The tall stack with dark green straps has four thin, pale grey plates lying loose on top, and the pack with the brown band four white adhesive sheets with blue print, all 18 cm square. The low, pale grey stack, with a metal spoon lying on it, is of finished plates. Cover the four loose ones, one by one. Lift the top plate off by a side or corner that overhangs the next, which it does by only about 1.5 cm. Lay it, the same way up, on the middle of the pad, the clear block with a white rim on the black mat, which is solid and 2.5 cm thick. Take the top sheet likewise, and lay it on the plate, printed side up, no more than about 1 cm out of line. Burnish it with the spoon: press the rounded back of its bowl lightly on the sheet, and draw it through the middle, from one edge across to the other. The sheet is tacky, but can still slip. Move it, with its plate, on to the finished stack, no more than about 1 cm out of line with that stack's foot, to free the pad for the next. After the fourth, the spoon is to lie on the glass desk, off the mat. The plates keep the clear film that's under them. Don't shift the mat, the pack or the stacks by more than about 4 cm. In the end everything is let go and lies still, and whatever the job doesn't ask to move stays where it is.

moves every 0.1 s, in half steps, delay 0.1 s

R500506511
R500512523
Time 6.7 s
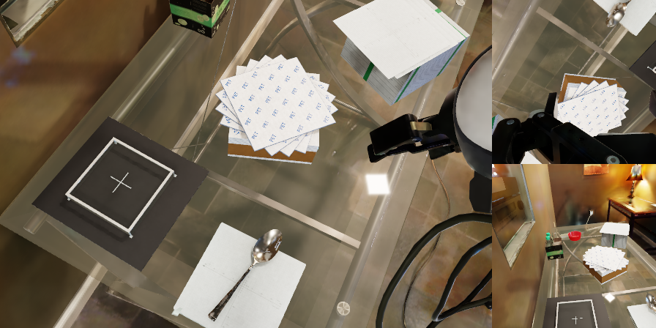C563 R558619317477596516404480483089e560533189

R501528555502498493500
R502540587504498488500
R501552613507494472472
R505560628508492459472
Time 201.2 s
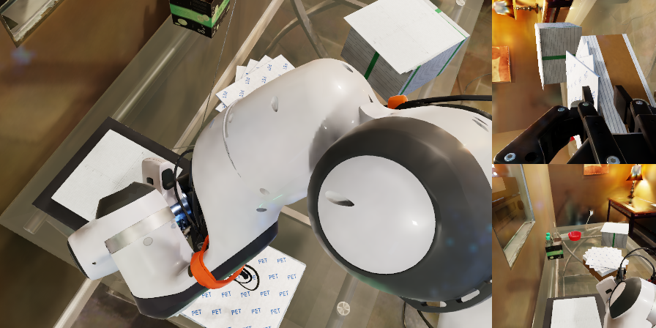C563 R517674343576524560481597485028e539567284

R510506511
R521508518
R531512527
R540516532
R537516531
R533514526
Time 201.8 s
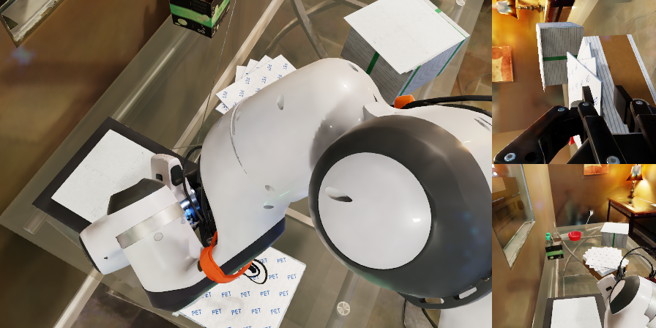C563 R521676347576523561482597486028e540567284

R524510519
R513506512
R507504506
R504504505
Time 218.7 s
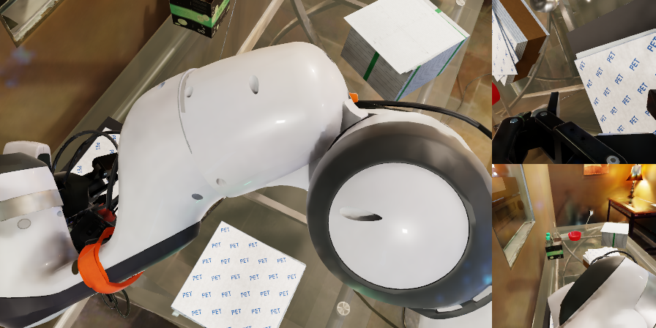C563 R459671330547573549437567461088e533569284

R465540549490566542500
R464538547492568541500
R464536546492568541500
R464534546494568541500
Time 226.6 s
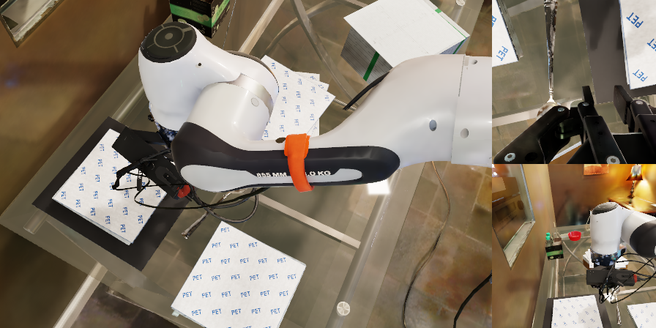C563 R489684337503600497424504565028e586579283

R561514464506506504500
R540520476506504504500
R517518489506502504500
R504514499506500504500
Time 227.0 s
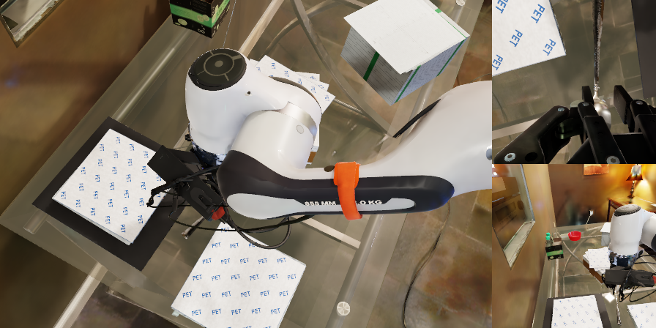C563 R501687331502600497427503568028e596577276

R496506506505500502500
R493500509
R492496512505500502500
R492494512505500502500
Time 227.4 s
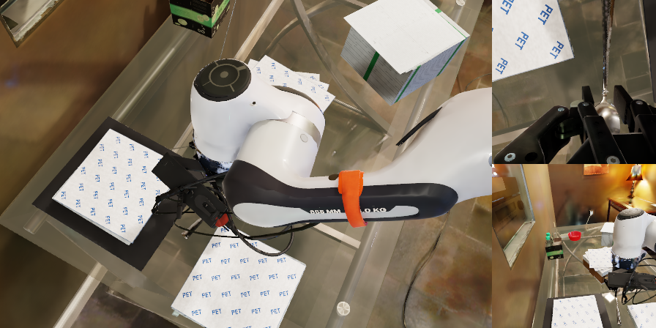C563 R502689329502600497427503569028e597577276

R492494512505500502500
R492494512505500502500
R493496511
R496498508
R498500505
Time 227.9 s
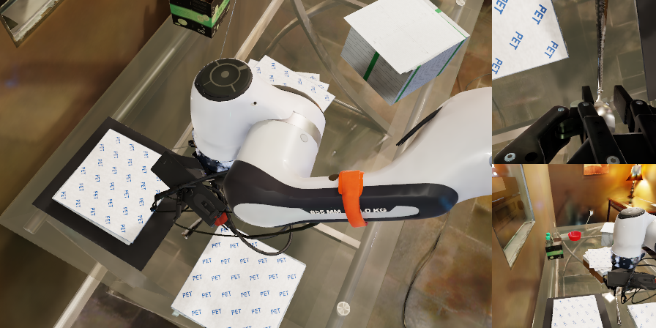C563 R501688331500600499427501569028e596576276

hold
hold
hold
hold
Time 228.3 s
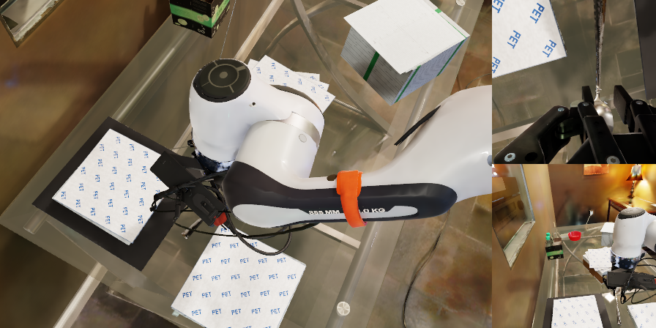C563 R501689331501600500427501569028e596576276

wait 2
R501514504
R505528507501498502500
R503532508
R500532506
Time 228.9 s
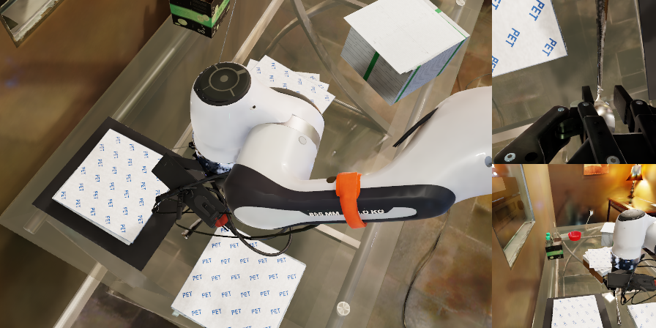C563 R502691331501600500427500568028e595576276

R495528504
R492526503
R491524503
R488518502
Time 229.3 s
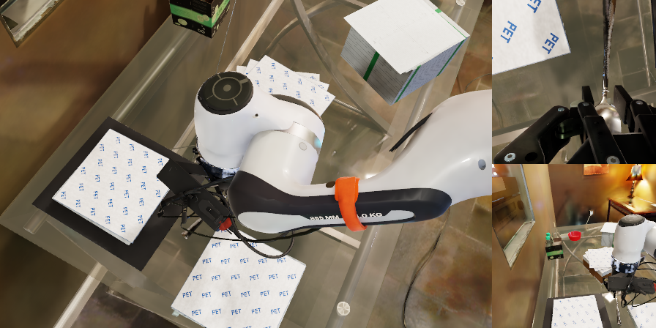C563 R503695332502600501427500568028e595577277

R488518502
R487520500
R487520500
R485518499
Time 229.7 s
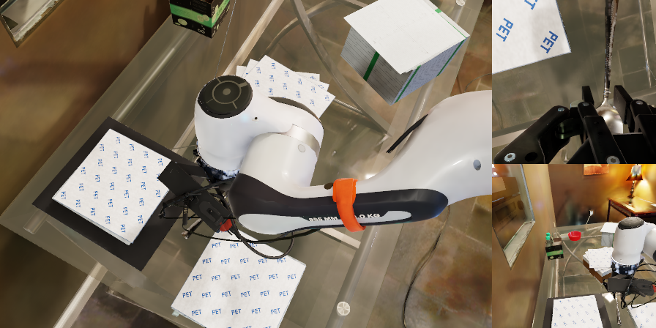C563 R503696332502600502426501568028e594577277

R485514499495500504500
R485512499495500504500
R485510499496500506500
R486508497496500506500
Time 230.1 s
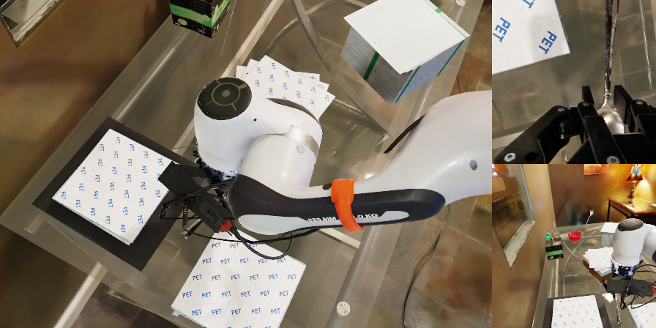C563 R503697332502600502426501568028e594578278

R486508497496500506500
R488508496
R491506499
R496502500
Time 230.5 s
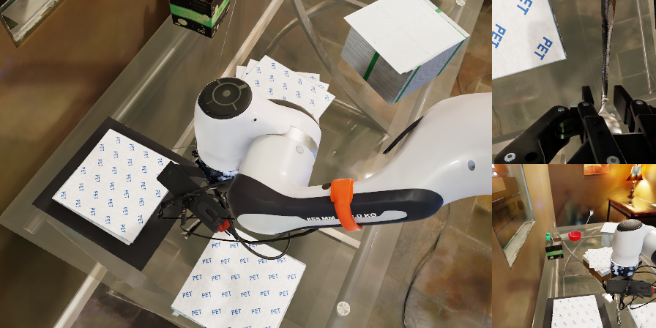C563 R502698332500600500427500568028e594579278

hold
R504500499
R504500499
R504500499
R504500499499498498471
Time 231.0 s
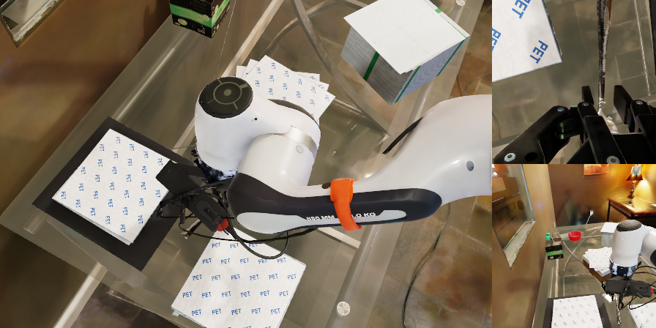C563 R501699332499600500427499568028e595581279

R504500499499498498471
R504500499499498498474
R502500499500498500484
R502500499500498500492
